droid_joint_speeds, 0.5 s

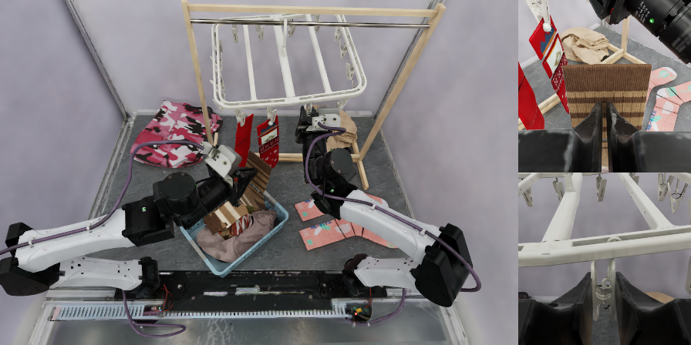R joints 42 67 49 48 37 -20, 341 -139 411, 92 4 39, 4 -100 2, 18. L joints -74 55 57 0 -29 2, 171 3 375, 70 -72 1, -72 -70 -1, 3. Camera -193 1 891, 57 -2 -82, -1 -100 2

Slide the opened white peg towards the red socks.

[0.01, 0.01, 0.00, 0.02, 0.03, -0.01, 1.00, 0.00, 0.00, 0.00, 0.00, 0.00, 0.00, 1.00]
